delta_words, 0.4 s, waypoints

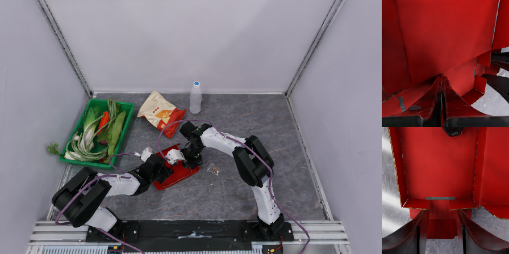R 10 959 444, -40 89 -24, -48 2 87, 32. L -75 965 415, 32 70 64, 66 -65 37, 0. Camera 981, 1 83 56, 100 -2 0

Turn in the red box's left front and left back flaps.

R right 6 up 5 near 7 tipaway 0 close 1 L left 5 down 8 near 5 tipnear 2 tipleft 2
